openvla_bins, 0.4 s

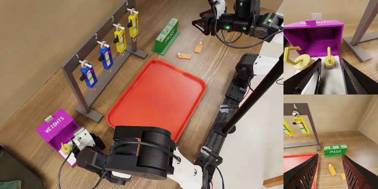R 224 -298 816, -74 -32 59, 61 -68 40, 57. L -231 166 777, -65 -39 66, 72 -59 36, 47. Camera 794, 0 -51 -86

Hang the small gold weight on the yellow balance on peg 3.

128 128 128 128 128 128 157 128 128 128 128 128 129 114
